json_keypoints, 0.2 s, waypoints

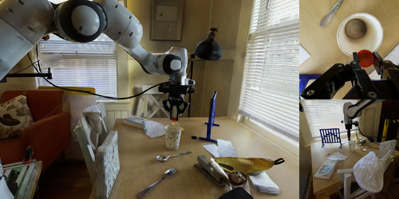R 713 187 155, 0 1 -100, -68 73 1, 29. Camera 266 -515 440, 39 89 -23, 92 -40 2
{"arm": {"points": [713.6, 186.3, 275.0, 729.8, 169.3, 154.9, 696.5, 205.2, 155.3]}}

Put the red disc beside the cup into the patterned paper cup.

{"arm": {"points": [700.2, 175.8, 277.3, 706.6, 167.7, 157.4, 693.8, 183.1, 157.3]}}
